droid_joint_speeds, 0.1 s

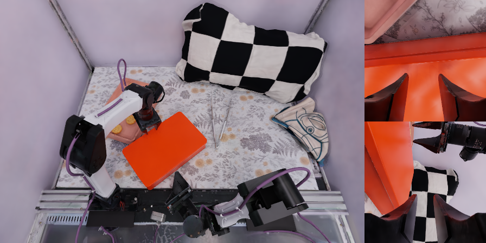R joints 107 107 33 61 71 -79, 68 48 130, 80 59 -7, 4 5 100, 26. L joints -26 100 77 -62 -10 -57, 288 167 96, 17 14 -98, 52 -85 -3, 40. Camera -123 11 857, 51 2 -86, 1 -100 -2

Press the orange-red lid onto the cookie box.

[0.00, 0.00, 0.00, 0.01, 0.00, 0.00, 0.71, -0.02, 0.00, -0.07, 0.07, -0.03, -0.01, 0.56]
